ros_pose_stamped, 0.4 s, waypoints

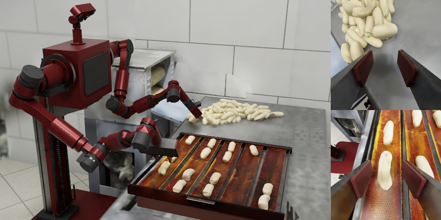R 527 -253 119, -4 63 -78, 100 7 1, 49. L 506 368 81, 32 58 -75, 69 -68 -24, 40. Camera 1028 -1617 860, -32 88 -34, 94 34 0
right_pose: {position: {x: 0.5272, y: -0.2526, z: 0.1189}, orientation: {x: -0.640, y: -0.692, z: -0.233, w: 0.241}}
right_gripper: {position: 0.0490}
left_pose: {position: {x: 0.5061, y: 0.3685, z: 0.0806}, orientation: {x: -0.878, y: -0.320, z: -0.268, w: 0.235}}
left_gripper: {position: 0.0403}

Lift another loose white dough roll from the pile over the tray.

right_pose: {position: {x: 0.5259, y: -0.2524, z: 0.1164}, orientation: {x: -0.639, y: -0.691, z: -0.230, w: 0.245}}
right_gripper: {position: 0.0479}
left_pose: {position: {x: 0.4609, y: 0.4265, z: 0.0984}, orientation: {x: -0.799, y: -0.415, z: -0.292, w: 0.323}}
left_gripper: {position: 0.0407}
